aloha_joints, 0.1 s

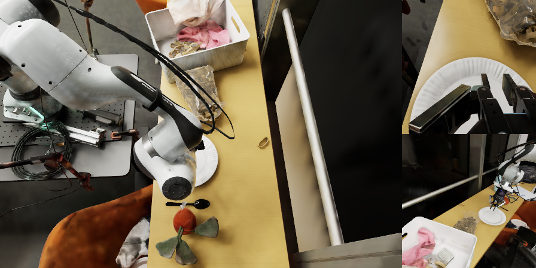R joints -38 43 7 -94 34 107 27, 559 -182 105, 0 70 -71, 98 15 15, 23. Camera 618 -590 956, 0 46 -89, 100 0 0
[-0.659, 0.758, 0.116, -1.639, 0.590, 1.867, 0.470, 0.26]

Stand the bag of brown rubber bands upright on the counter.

[-0.594, 0.887, 0.103, -1.418, 0.557, 1.672, 0.774, 0.25]
